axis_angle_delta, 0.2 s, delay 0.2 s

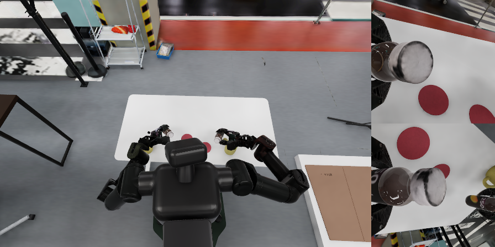R 384 -228 134, 48 66 -58, 72 7 69, 49. L 447 108 126, 61 -50 -62, -73 -4 -69, 49. Camera -179 -10 1342, 49 0 -87, -5 -100 -2

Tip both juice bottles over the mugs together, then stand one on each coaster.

right position: -2.3 7.1 -2.0; rotation: 0.49 0.86 -0.12 35.0; gripper: 0.6
left position: -0.7 -10.8 -1.4; rotation: -0.55 0.81 0.18 34.7; gripper: 0.7
